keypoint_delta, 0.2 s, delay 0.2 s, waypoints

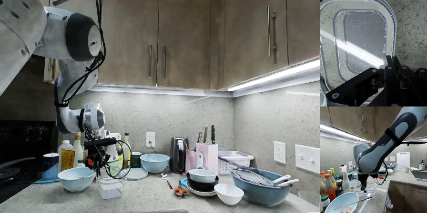R -295 283 778, 12 99 6, -83 13 -54, 4. Camera 388, 0 -7 100, 100 -3 0

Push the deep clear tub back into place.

R503503501499500499506499504
